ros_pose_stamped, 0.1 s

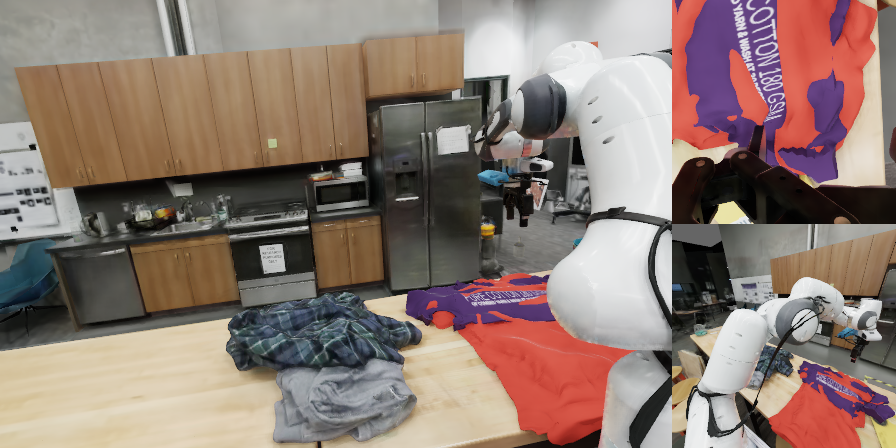R 610 -365 255, -1 0 -100, 94 -33 -1, 88. Camera -212 431 581, 94 -23 -26, -27 -96 -11
pose: {position: {x: 0.6099, y: -0.3650, z: 0.2547}, orientation: {x: -0.816, y: -0.578, z: 0.003, w: 0.003}}
gripper: {position: 0.0880}

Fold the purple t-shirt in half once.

pose: {position: {x: 0.6120, y: -0.3669, z: 0.2554}, orientation: {x: -0.816, y: -0.578, z: 0.002, w: 0.002}}
gripper: {position: 0.0879}
